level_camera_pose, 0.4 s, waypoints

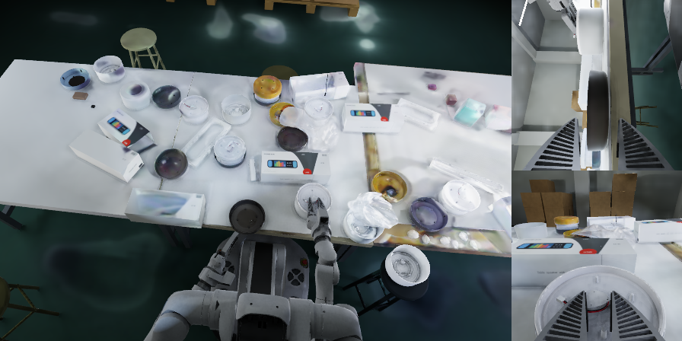R 309 1319 654, 2 35 94, 100 0 -2, 33. L -64 1392 496, 50 0 87, 0 100 0, 55. Camera 1411, 2 85 53, 100 -2 0
R577830414502535594600500498033 L484848374550500587500600500055

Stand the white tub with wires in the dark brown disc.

R577808414502534594600500498029
